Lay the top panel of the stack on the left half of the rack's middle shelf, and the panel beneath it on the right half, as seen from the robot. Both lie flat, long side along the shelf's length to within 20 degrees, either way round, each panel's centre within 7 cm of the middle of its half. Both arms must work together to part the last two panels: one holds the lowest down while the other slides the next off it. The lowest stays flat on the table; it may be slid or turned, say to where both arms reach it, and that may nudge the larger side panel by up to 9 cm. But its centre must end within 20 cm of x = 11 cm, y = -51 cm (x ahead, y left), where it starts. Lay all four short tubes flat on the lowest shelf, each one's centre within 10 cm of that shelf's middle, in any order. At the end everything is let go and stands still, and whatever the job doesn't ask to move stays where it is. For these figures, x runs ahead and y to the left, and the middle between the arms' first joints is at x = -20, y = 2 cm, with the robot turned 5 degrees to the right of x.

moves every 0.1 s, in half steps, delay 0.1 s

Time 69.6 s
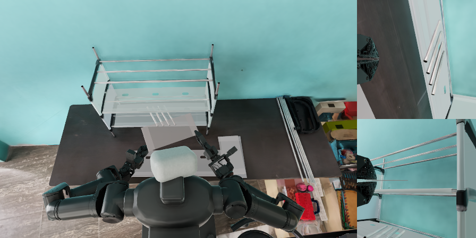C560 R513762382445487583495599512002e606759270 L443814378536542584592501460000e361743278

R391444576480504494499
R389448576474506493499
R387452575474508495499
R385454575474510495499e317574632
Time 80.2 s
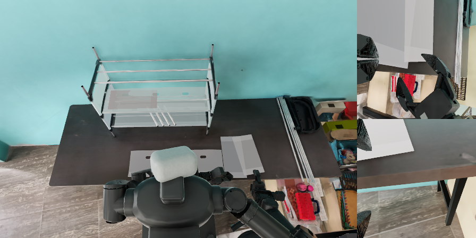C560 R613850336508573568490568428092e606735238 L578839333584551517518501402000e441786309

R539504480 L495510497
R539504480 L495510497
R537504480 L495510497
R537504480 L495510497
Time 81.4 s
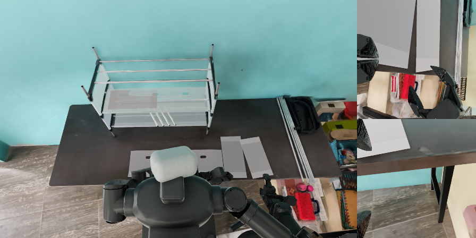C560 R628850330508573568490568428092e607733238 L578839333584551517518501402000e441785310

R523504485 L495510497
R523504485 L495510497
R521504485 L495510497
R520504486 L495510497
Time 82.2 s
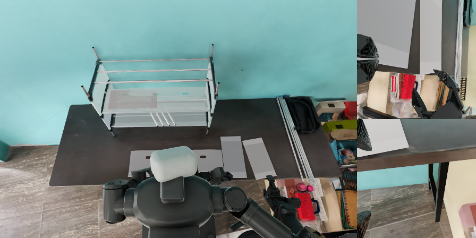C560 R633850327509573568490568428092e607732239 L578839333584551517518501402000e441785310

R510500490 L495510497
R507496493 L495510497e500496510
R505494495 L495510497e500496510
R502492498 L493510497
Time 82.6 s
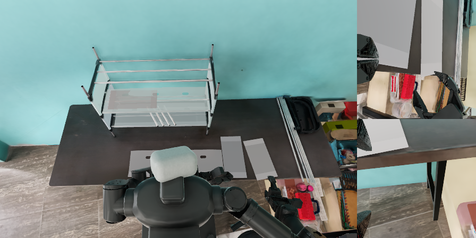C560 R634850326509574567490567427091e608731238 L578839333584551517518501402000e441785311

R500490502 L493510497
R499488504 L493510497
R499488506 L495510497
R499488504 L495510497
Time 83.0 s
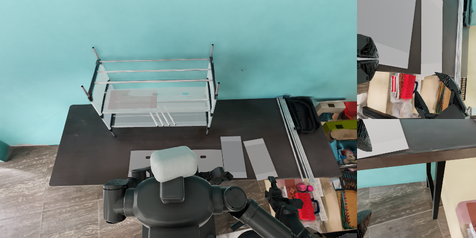C560 R634849325509574566490567427090e607730238 L578839333584551517518501402000e441784312

R499488506 L493510497
R499490506 L493510497
R497492507 L495510497
R497494507 L495510497
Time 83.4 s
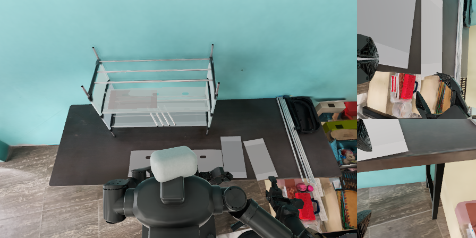C560 R634848325510574566490567427090e607729237 L578839333584551517518501402000e441784312

R497496507 L495510497
R499496506 L493510497
R499496506 L493510497
R499496506 L495510497
R499498504 L495510497
L495510497
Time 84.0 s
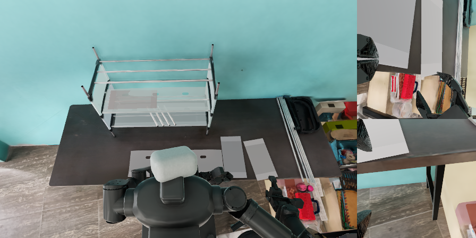C560 R634847326509574567490567427090e607730238 L578839333584551517518501402000e441784312

L495510497
L493510497
L495510497
L495510497
L495510497
R485500528 L495510497
R473500555 L495510497
R461500569 L495510497
R463500567 L493510497
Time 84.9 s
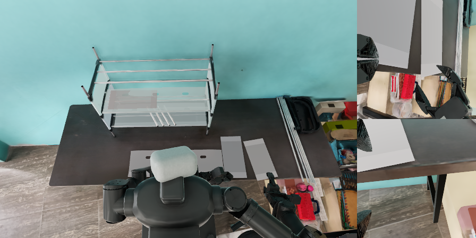C560 R631847334510574567491568427090e608732240 L578839333584551517518501402000e441784312

R476510540 L495510497
R487520515 L495510497
R499524496 L495510497
R501518496 L495510497
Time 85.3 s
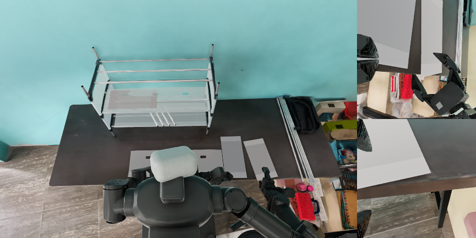C560 R627850340509574567491568427090e609734242 L578839333584551517518501402000e441784312

R506510470 L493510497
R510508439 L495510497
R516508421e477486460 L495510497
R516508421e478488462 L495510497
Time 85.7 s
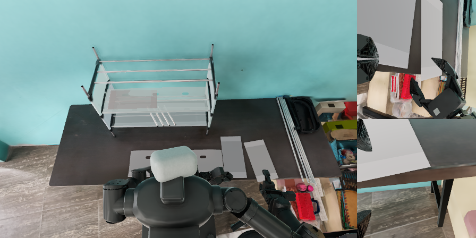C560 R628850333508573568491569428090e608733240 L578839333584551517518501402000e441784312

R513492446 L495490497
R508478472 L495470497
R501482494 L498472498
R502494498 L506474501
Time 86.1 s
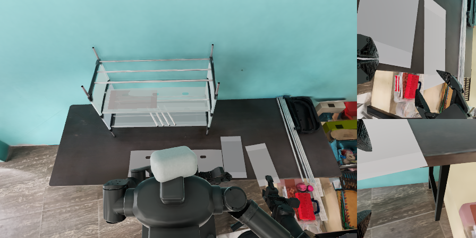C560 R630847327509573567491568427090e605731235 L576838333583554516518502402000e440784312

R501502494 L508482500
R501502494 L508484500
R501502496 L510484500
R501502496 L510484498
L508486498
L506490499
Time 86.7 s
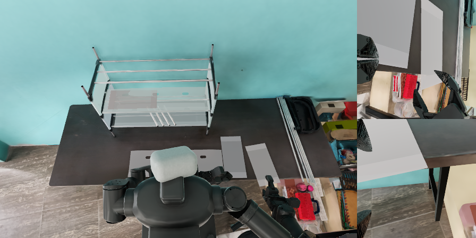C560 R630847327509574567491568427090e605730235 L577836333583553516518502402000e440784313

L504494499
hold
hold
hold
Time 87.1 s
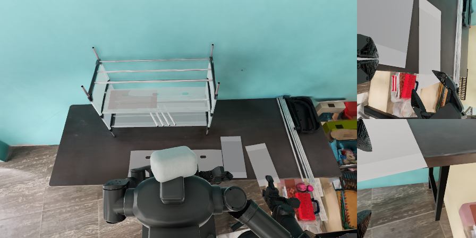C560 R630847326509574567491568427090e603731233 L577836333584552516518501402000e438784313

R497496496507512494494 L477488497
R494490493516524489494 L453476491
R478486492527536484484 L409466503500496502500
R478482492536548478487 L381456508502492500500
R469484496538552478478 L366464542503480495500
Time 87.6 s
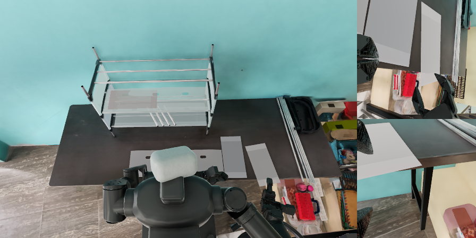C560 R631844322537559572485580442077e591741226 L562829333584552518521502402000e425784311

R466486503538552478484 L366478562503472493500e379498447
R470488512540552477475e367628509 L362490573503468495500e387494436
R473492516540552477482 L364488573503468493500
R477494517538552476474 L365488577503468493500
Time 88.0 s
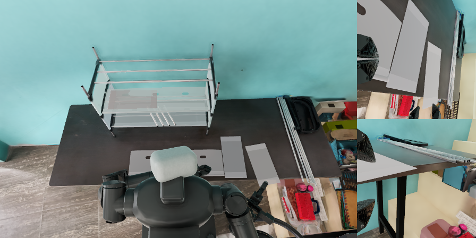C560 R627841321572530563485595472052e566762226 L536824346581546536540502408000e402781303

R477494519538552476482 L363490577503468495500
R481496518531540481481e433578583 L362490573503468495500e420466439
R489498515522530487489e475550568 L362490572503468495500e428464437
R496494511511514492476 L358490566503466495500
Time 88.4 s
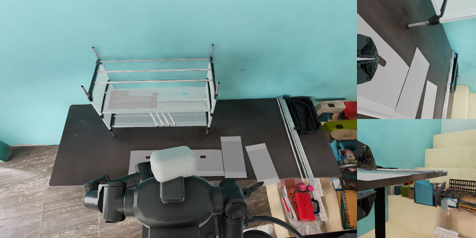C560 R624840322591507542495600496030e550779238 L510821361573542554559501419000e385774293

R496498511504504499480 L353488561502466498500
R500496502500500500476e527498501 L350492547500468500500
R500494502500500500485e536496499 L350490543500468500500e443440453
R497464507500498498493 L349492531498468502500e448436454
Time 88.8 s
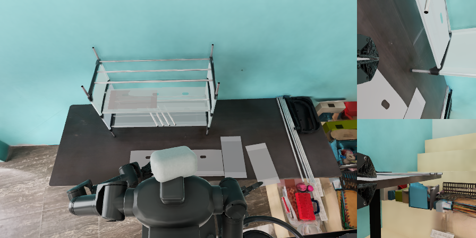C560 R624839323592505540496600498002e552780240 L481817372559539570576500435000e373763285

R495446503 L346490526499466504500
R496434503 L353490518499468504500
R499432504e542476477 L360492515497470505500
R497460505e543484489 L398496509496480503500
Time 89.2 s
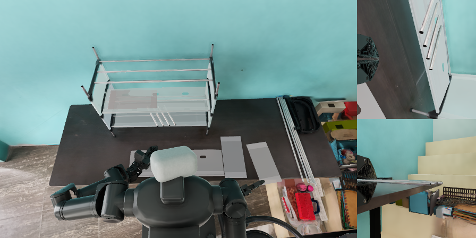C560 R624829322592506539495600497002e556778237 L452815377541541582589500455000e364750279

R496480509 L432498506498486502500
R496496503 L465504501498494502500
R498496502 L485504499
R500496502 L496502499
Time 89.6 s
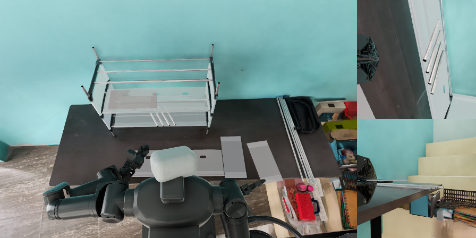C560 R623827323591506540495600497002e560776236 L443814378536542583592501460000e361743279

R500496502 Le501504494
hold
hold
hold
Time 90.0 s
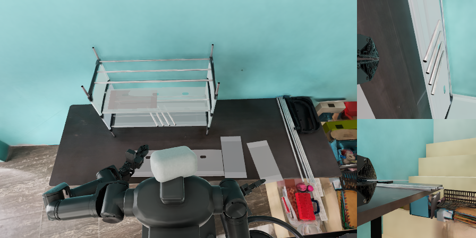C560 R623826323591505540495600497002e561776235 L443814378536542583592501460000e361743278

hold
R481490506500490502499
R463480510498480502499
R429464515497462505499
R404452522495448507499
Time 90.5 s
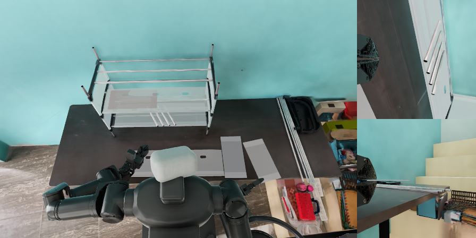C560 R616822326585506553495600497002e567769231 L443814378536542583592501460000e361743278

R386444522492438510499e600392451
R380440521492434510499
R376438522491432508499
R375440520491432508499
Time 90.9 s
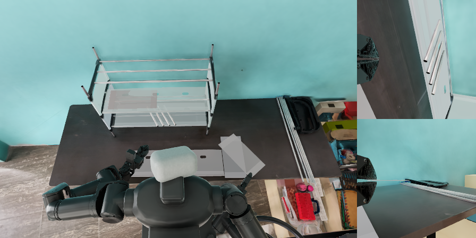C560 R594809331553513584493599490002e586749226 L443814378536542583592501460000e361743278

R379436527495436507499
R384434532499442506499e576418541
R389430544507448503499e556448544
R396432548511452502499
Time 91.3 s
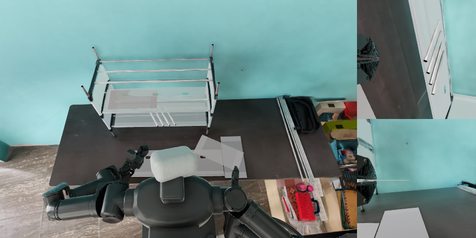C560 R570795339513514598494599487002e603733234 L443814378536542583592501460000e361743278

R398428560515456501499
R402426567520460500499
R405424573525464501499e514534538
R408422576527468501499e505548532
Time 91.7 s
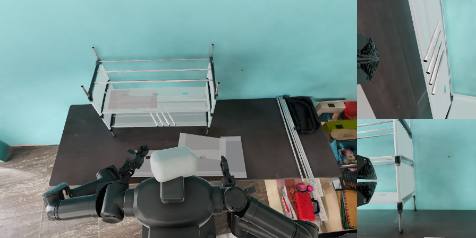C560 R549781351483501599495600498002e611734245 L443814378536542583592501460000e361743278

R414420579528472498499
R412422579529470500499
R420424588520474500499
R430426598512480498499
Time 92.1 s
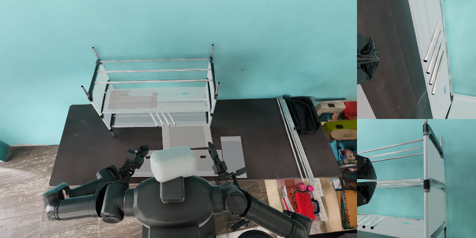C560 R532767367464487592494599512002e610746254 L443814378536542583592501460000e361743278

R447426611497494496499e470590553
R464430622483504495499e451610561
R481430626471514496499
R493432632462520494499
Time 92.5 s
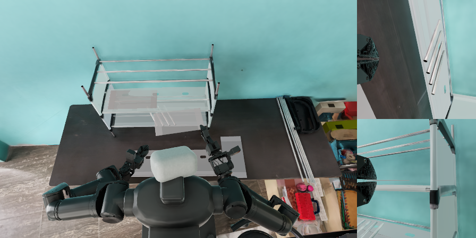C560 R525759390465503594499600497002e602763270 L443814378536542583592501460000e361743278

R499448633469520496499e407596664
R504462638477518499499e409566662
R511476620494512501499
R519502600500508500499
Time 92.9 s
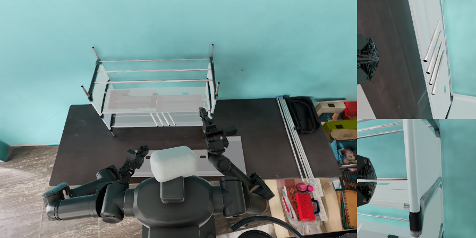C560 R526753415476519595499598480002e589777293 L443814378536542583592501460000e361743278

R515522560
R508526529e482510502
R502520508e486510493
R505510503
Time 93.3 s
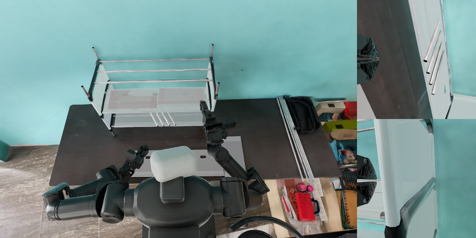C560 R527757422478520595499598480002e586779298 L443814378536542583592501460000e361743278

R505498503
hold
hold
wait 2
R500500500500502500514
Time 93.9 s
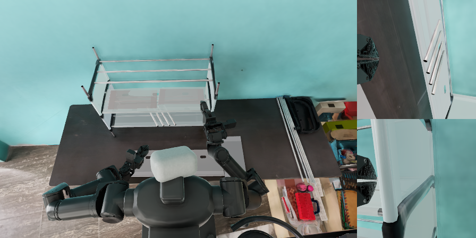C560 R528757423478520596499598480002e585779298 L443814378536542583592501460000e361743278

R500500500500502500508
R498502498500500500506
hold
hold
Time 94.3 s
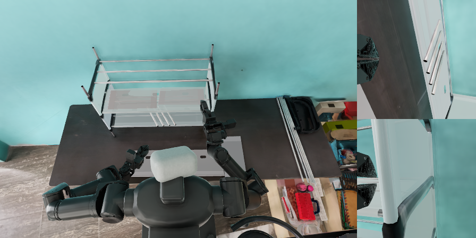C560 R528757423479519596499598480009e585779298 L443814378536542583592501460000e361743278

hold
R500504500487506495505
R500506498471510490505
R494502491467510488511
